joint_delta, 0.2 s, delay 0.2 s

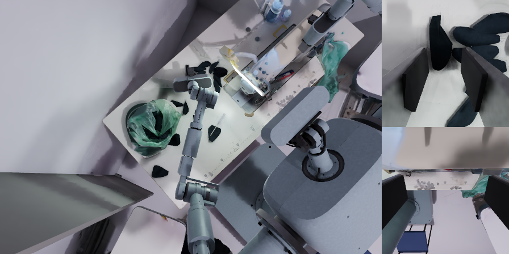R joints -158 -39 -118 -117 95 135 61, 313 -418 313, 0 -1 -100, -2 -100 1, 88. L joints -160 -108 146 -65 0 64 -24, 585 -75 30, 39 -32 -86, -59 -81 3, 36. Camera 257 237 1312, 12 -12 -99, -69 -73 0

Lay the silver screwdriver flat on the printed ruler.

L490493505442472614559499
